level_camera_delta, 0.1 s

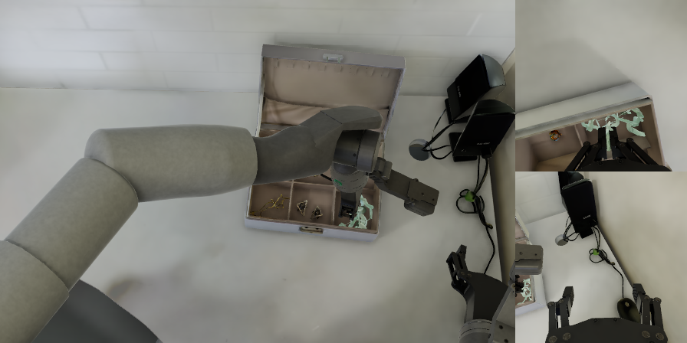R 328 906 165, 32 59 75, 92 0 -39, 72. L 168 1080 299, 17 98 -7, -32 -1 -95, 5. Camera 1119, 0 95 32, 100 0 0

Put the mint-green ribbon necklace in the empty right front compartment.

R500500500500500500501 L501506499500500500496
